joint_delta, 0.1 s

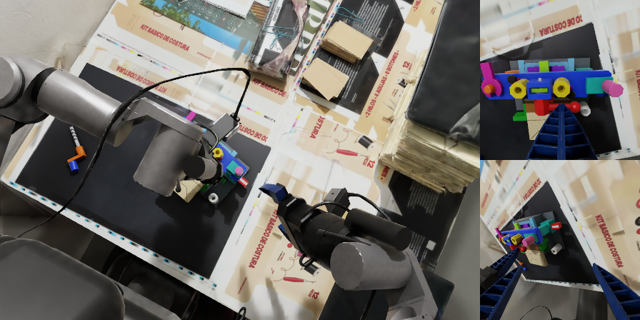R joints -56 -102 58 -120 -128 47 -42, 318 -199 177, 14 55 -82, -46 -70 -55, 102. L joints -99 36 -79 -103 82 80 15, 357 -21 135, 20 -5 -98, -27 -96 0, 0. Camera 229 -168 971, 19 10 -98, 44 -90 0

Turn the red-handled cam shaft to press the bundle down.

R500500500500500500500501 L504498497502496496498500
